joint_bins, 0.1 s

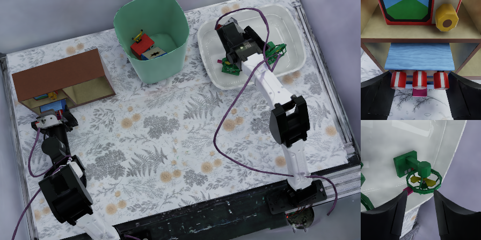R joints 11 133 117 -54 41 -21, 506 -328 120, 39 -60 -70, 25 -67 70, 47. L joints 16 123 48 68 16 1, 508 412 65, 99 2 -11, 2 -100 2, 72. Camera 57 88 1387, 22 -6 -97, -27 -96 0

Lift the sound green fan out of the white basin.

128 128 128 128 128 128 133 128 129 131 127 128 128 84
